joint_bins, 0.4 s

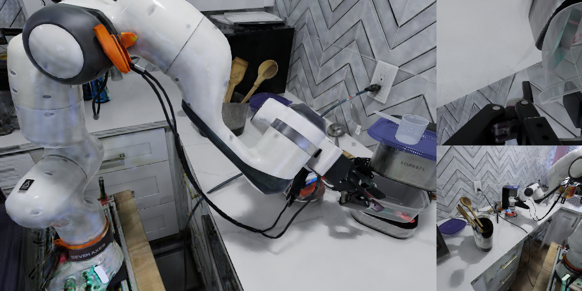R joints -32 11 2 -117 -110 164 136, 626 -341 116, 58 -62 -53, 80 55 22, 33. Camera 107 -559 574, 37 73 -57, 89 -45 -1

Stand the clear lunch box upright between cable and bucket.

129 128 127 128 128 128 128 96
